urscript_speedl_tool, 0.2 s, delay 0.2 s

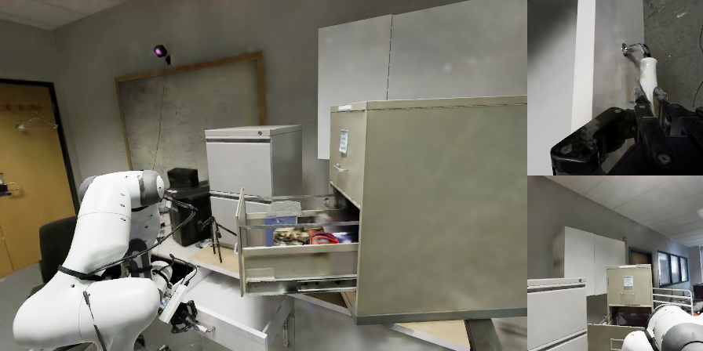R -302 821 879, 68 73 11, -41 50 -76, 12. Camera 739, -1 22 97, 100 4 0

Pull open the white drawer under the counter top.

speedl(in_tool([-0.001, -0.007, 0.002, -0.01, 0.00, -0.01]), a=5)
rq_move(248)
